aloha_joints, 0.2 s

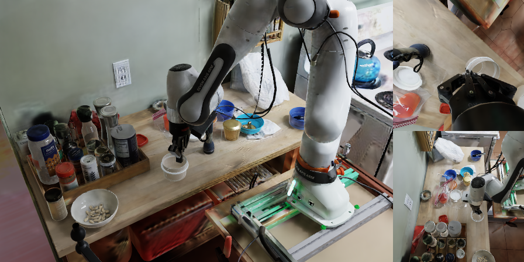R joints 35 7 8 -148 9 156 -1, 323 309 52, -5 7 -100, -56 82 9, 4. Camera -549 781 915, 68 -42 -60, -53 -85 0
[0.603, 0.130, 0.138, -2.584, 0.156, 2.726, -0.018, 0.04]

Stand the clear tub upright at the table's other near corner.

[0.612, 0.154, 0.135, -2.566, 0.151, 2.731, -0.006, 0.00]
